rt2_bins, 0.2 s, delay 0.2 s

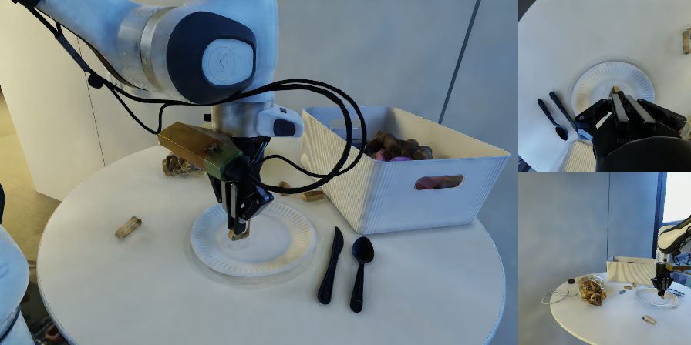R 305 -171 48, -1 2 -100, 37 93 2, 12. Camera -62 -355 346, 83 33 -44, 39 -92 4

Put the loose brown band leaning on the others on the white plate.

0 128 128 128 129 128 129 255
